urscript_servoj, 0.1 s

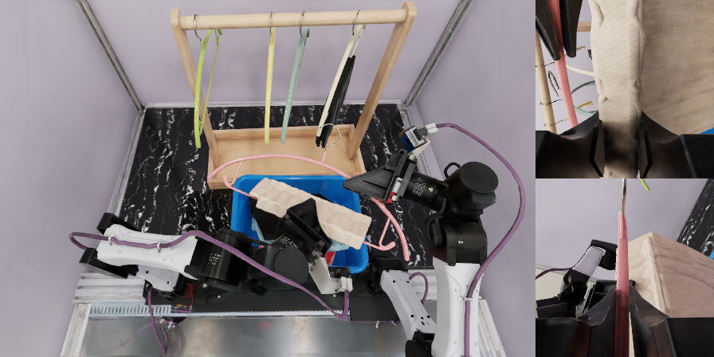R joints -2 39 68 -25 -66 69, 116 -140 454, 43 90 3, 38 -16 -91, 11. L joints -102 83 96 -41 -50 61, 76 -62 408, 64 -71 -29, -27 15 -95, 25. Camera -165 22 957, 50 0 -87, -1 -100 -1
servoj([-0.0418, 0.6810, 1.1805, -0.4422, -1.1573, 1.2094]) # right
rq_move(222) # right
servoj([-1.7781, 1.4494, 1.6742, -0.7149, -0.8752, 1.0688]) # left
rq_move(183) # left

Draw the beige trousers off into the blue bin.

servoj([-0.0660, 0.6826, 1.1485, -0.4439, -1.1614, 1.2072]) # right
rq_move(255) # right
servoj([-1.9244, 1.4451, 1.7256, -0.8933, -1.0284, 0.9364]) # left
rq_move(255) # left
